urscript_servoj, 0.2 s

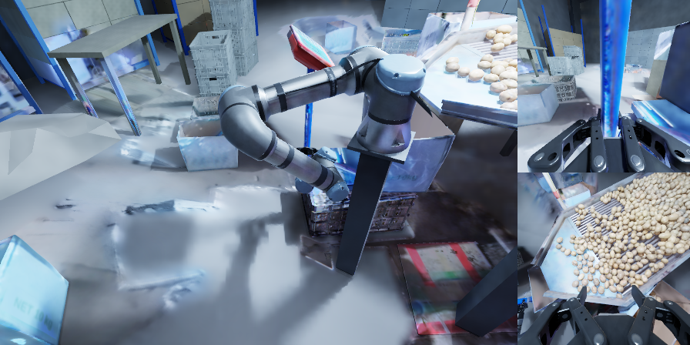R joints -71 -54 -112 -77 82 15, 379 -299 419, 47 1 -88, 4 -100 1, 88. L joints 43 -189 -128 -5 25 143, 203 585 -305, 89 38 -26, 40 -92 2, 31. Camera -751 167 503, 60 45 -66, 54 -84 -8
servoj([-1.2380, -0.9487, -1.9597, -1.3397, 1.4295, 0.2586]) # right
rq_move(0) # right
servoj([0.7500, -3.2958, -2.2361, -0.0888, 0.4307, 2.5011]) # left
rq_move(165) # left

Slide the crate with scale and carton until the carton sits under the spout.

servoj([0.7481, -3.2886, -2.2404, -0.0935, 0.4336, 2.5045]) # left
rq_move(234) # left
